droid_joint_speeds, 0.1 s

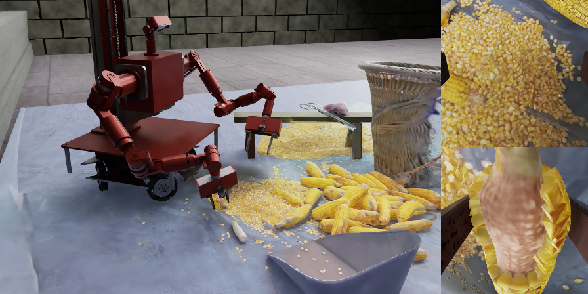R joints 144 -68 -135 -65 68 88 75, 409 -208 80, -2 39 -92, -74 -63 -25, 60. L joints -127 -96 113 -78 -51 90 55, 487 85 225, -1 -72 -69, -100 0 2, 94. Camera 947 -1677 904, -32 88 -34, 94 34 0

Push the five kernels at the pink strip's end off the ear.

[0.15, -0.37, 0.07, 0.07, -0.27, -0.05, 0.88, 0.80, -0.03, 0.14, 0.21, 0.00, -0.16, -0.16, -0.10, 0.00]
